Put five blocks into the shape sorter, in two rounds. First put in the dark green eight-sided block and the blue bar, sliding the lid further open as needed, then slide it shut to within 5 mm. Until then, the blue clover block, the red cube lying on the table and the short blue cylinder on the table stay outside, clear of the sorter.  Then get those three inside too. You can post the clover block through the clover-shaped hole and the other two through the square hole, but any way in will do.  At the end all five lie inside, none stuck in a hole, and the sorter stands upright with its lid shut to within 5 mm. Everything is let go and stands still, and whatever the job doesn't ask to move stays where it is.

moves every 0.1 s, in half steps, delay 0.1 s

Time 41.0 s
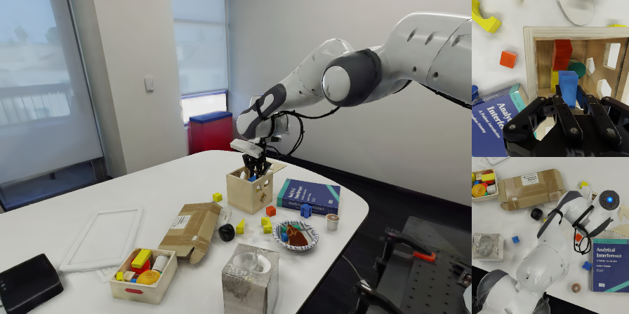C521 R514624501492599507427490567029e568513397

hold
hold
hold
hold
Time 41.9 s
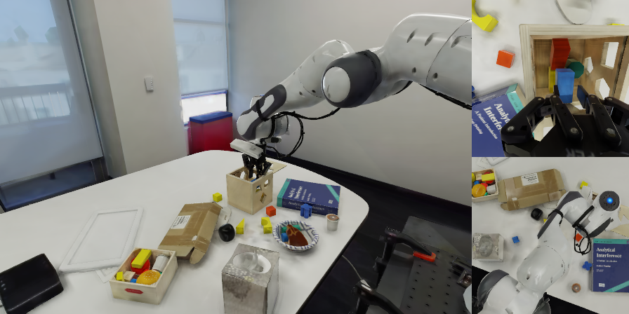C521 R514624502491599508427488567036e568514397

R503502494
R503502496
hold
hold
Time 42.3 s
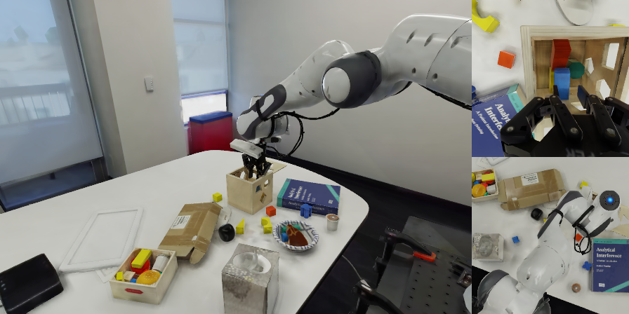C521 R514625501491599507427489567037e568514397

hold
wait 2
R504476501
R504454501
R511424504
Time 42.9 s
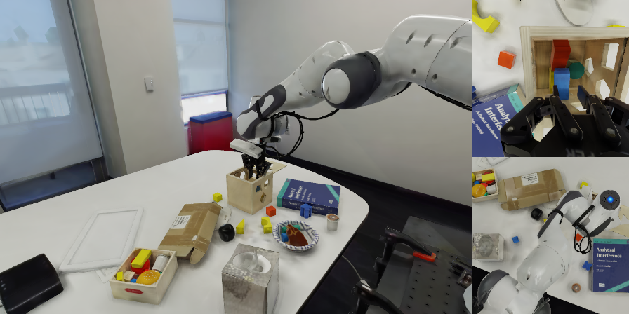C521 R513624502491599507426489567037e568514397

R520396504500500500500
R555402519
R592420530500498500500
R604460529
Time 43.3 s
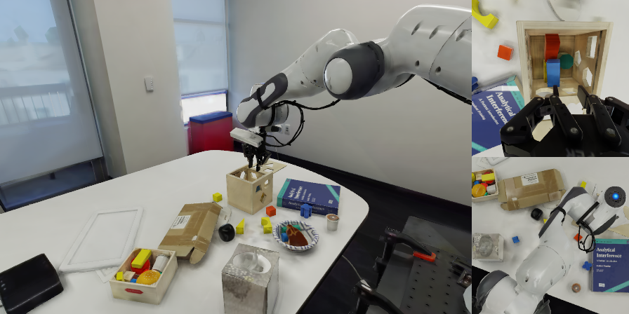C521 R515613506491599509427487567037e569509397

R601492524
R564506504
R529506489
R501500482
